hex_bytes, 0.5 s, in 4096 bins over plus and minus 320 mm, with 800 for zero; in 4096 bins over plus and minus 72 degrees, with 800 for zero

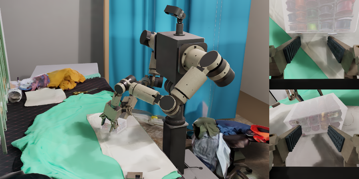R -90 810 1682, -37 45 -81, -83 23 51, 54. L -157 800 1570, -27 89 38, 76 43 -48, 55. Camera 842, 0 34 94, 100 0 0

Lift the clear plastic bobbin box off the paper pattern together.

80980081180080080046481480280380080080046B
